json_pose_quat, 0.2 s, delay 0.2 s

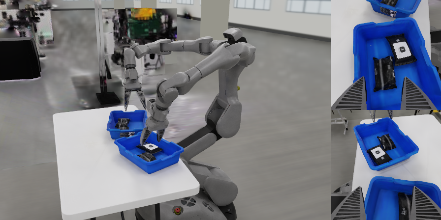R 321 -20 177, 4 59 -81, 100 -9 -1, 104. L 333 348 134, 11 -44 -89, -98 -19 -2, 80. Base. Camera 695 1705 808, -29 -89 -34, -95 31 0
{"right": {"position": [0.321, -0.020, 0.177], "rotation": [0.215, -0.702, -0.640, -0.226], "gripper": 0.104}, "left": {"position": [0.333, 0.348, 0.134], "rotation": [0.139, 0.749, -0.620, 0.186], "gripper": 0.080}, "base": [0.000, 0.000, 0.000]}

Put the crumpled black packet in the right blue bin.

{"right": {"position": [0.286, 0.023, 0.200], "rotation": [0.212, -0.674, -0.676, -0.207], "gripper": 0.105}, "left": {"position": [0.327, 0.369, 0.117], "rotation": [0.143, 0.765, -0.602, 0.179], "gripper": 0.096}}
